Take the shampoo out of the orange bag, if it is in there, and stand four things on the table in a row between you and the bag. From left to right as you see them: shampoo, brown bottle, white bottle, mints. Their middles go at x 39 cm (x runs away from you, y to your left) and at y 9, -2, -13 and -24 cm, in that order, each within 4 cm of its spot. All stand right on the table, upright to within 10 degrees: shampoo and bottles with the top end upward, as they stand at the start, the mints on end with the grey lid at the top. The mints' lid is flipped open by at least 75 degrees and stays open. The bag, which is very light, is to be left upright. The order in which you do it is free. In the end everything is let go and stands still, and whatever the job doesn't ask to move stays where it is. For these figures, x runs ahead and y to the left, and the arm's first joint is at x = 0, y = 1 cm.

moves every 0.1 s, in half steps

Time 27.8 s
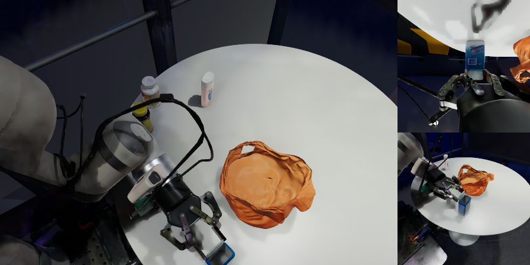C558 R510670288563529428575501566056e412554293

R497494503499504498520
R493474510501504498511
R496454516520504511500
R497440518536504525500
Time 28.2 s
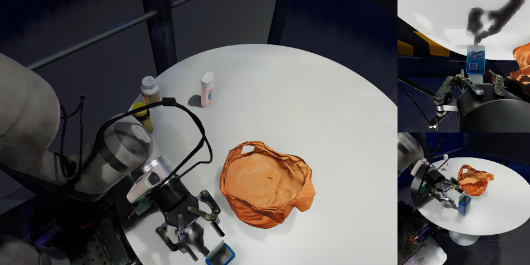C558 R508673289561535428576502565072e411554292

R502428520556504542500
R506414519566502550500
R509404547555480555500
R510400578542458552500
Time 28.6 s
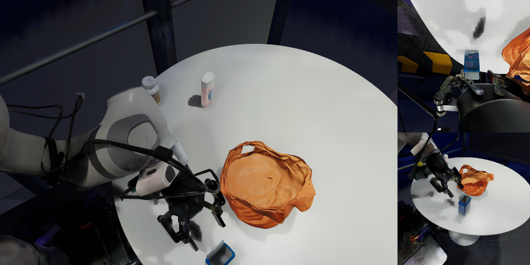C558 R508667295547568443574504567072e397552283

R506416621522436548500
R501434656508422543500
R499452677502414541500
R501464685497414540500
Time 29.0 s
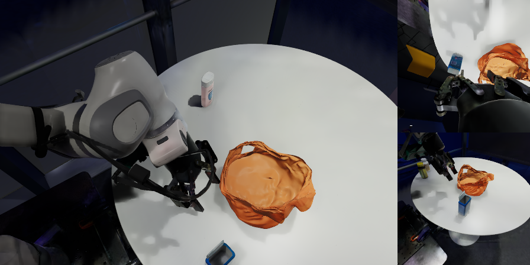C558 R507660317547581465542514589072e392552279

R507468683497414540500
R513470682497414540500
R519472682495414541500
R522472683495414539500
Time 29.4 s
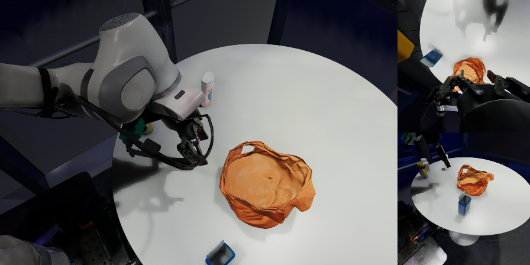C558 R505658344540590483497520598072e398552283

R523472687495414539500
R521474689495414539500
R519472688493414540500
R519470688493414540500
